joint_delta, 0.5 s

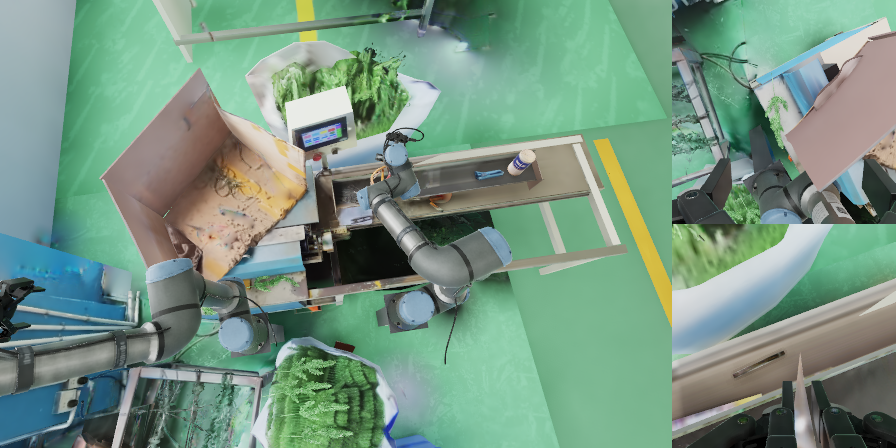R joints -74 -99 -112 -39 75 33, 618 -357 113, 39 -14 -91, -34 -94 0, 14. L joints 9 -95 -35 -146 80 36, 124 713 555, 19 -7 -98, 87 -45 20, 87. Camera -48 -25 1447, 30 -4 -95, -14 -99 0

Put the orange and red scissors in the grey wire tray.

R290397558501399701486 L500500500500500500501
